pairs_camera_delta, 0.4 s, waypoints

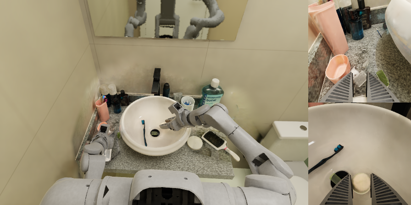R 58 121 1148, -48 20 85, 69 -52 51, 42. L -253 177 1153, 1 -12 99, 98 22 2, 30. Camera 981, 0 -69 -72

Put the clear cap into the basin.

R: position x=+0 y=-7 z=+3 rotation rx=+0.1 ry=+0.1 rz=-0.2 grip=+18 | L: position x=+2 y=-58 z=-59 rotation rx=+4.7 ry=+2.8 rz=-5.1 grip=-30
